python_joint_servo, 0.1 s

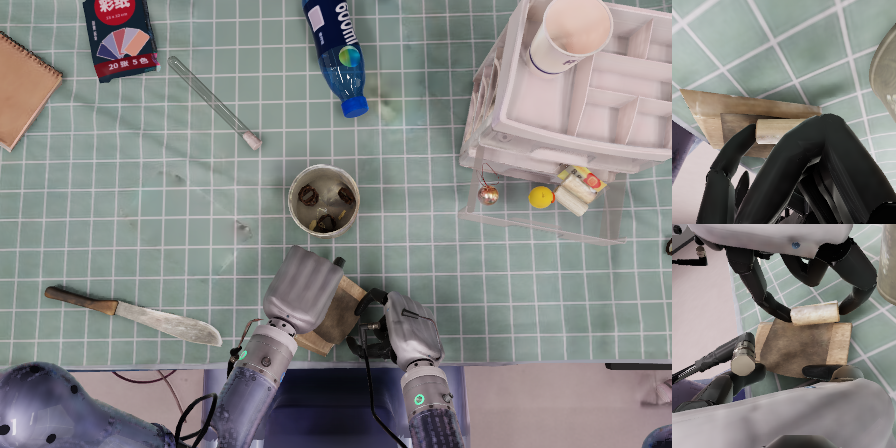R joints 38 -108 13 -113 -12 83 -31, 277 -41 32, -2 82 -57, 88 -25 -39, 36, tips 1 94 120, -12 124 145, -13 78 80, -33 85 79, -50 86 72. L joints -81 -106 0 -103 12 81 51, 329 11 34, -15 -33 -93, 91 -42 1, 49, tips 17 89 125, 35 131 145, 29 86 80, 43 86 70, 61 88 61. Camera 347 -27 801, 11 2 -99, 3 -100 -2
right.servo_j([0.665, -1.891, 0.229, -1.976, -0.217, 1.455, -0.544])
right.gripper.move(0.036)
right.move_thumb(0.001, 0.094, 0.120)
right.move_index(-0.012, 0.124, 0.145)
right.move_middle(-0.013, 0.078, 0.080)
right.move_ring(-0.033, 0.085, 0.079)
right.move_little(-0.050, 0.086, 0.072)
left.servo_j([-1.407, -1.844, 0.000, -1.792, 0.202, 1.407, 0.891])
left.gripper.move(0.049)
left.move_thumb(0.017, 0.089, 0.125)
left.move_index(0.035, 0.131, 0.145)
left.move_middle(0.029, 0.086, 0.080)
left.move_ring(0.043, 0.086, 0.070)
left.move_little(0.061, 0.088, 0.061)

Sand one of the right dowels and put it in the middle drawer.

right.servo_j([0.689, -1.886, 0.219, -1.975, -0.188, 1.462, -0.529])
right.gripper.move(0.043)
left.servo_j([-1.418, -1.871, -0.015, -1.797, 0.189, 1.422, 0.900])
left.gripper.move(0.000)
left.move_thumb(0.017, 0.089, 0.126)
